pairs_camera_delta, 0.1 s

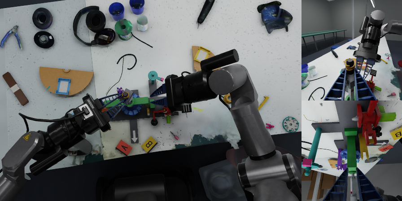R 8 -6 739, -71 18 68, 9 98 -17, 17. L -85 -8 638, 83 -54 10, 55 82 -14, 16. Camera 859, 0 -17 -99

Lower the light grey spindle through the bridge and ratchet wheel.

R: position x=+0 y=+0 z=+0 grip=-1 | L: position x=-1 y=+1 z=+10 rotation rx=+0.0 ry=-0.1 rz=-0.1 grip=-16
